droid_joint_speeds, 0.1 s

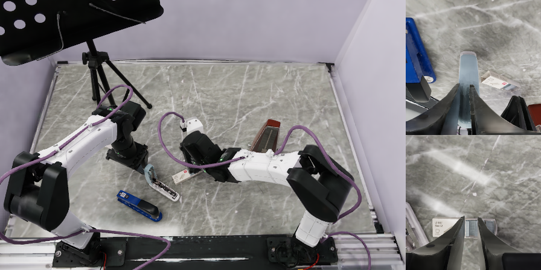R joints 55 98 55 0 15 21, 275 22 64, 62 41 -67, 48 -87 -9, 18. L joints -23 90 64 -64 0 -86, 230 169 90, 1 0 -100, 89 -46 1, 13. Camera -183 8 952, 53 -3 -85, -2 -100 2

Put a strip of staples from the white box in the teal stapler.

[0.08, 0.03, -0.05, 0.01, 0.19, 0.09, 0.80, 0.00, 0.00, 0.00, 0.00, 0.00, 0.00, 0.86]
